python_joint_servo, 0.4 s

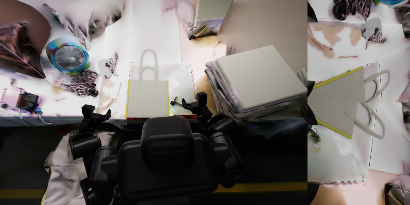R joints 22 -16 -15 -160 -41 78 -15, 371 -232 159, 80 12 -58, 14 -99 0, 94. L joints 25 15 30 -152 2 70 -42, 364 330 145, 76 -23 -60, -29 -96 0, 94. Camera 13 43 1080, 35 -4 -94, -11 -99 0
right.servo_j([0.390, -0.272, -0.262, -2.788, -0.711, 1.365, -0.258])
right.gripper.move(0.094)
left.servo_j([0.437, 0.266, 0.517, -2.660, 0.043, 1.219, -0.726])
left.gripper.move(0.094)

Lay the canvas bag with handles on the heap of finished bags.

left.servo_j([0.399, 0.198, 0.370, -2.589, 0.003, 1.110, -0.591])
left.gripper.move(0.049)
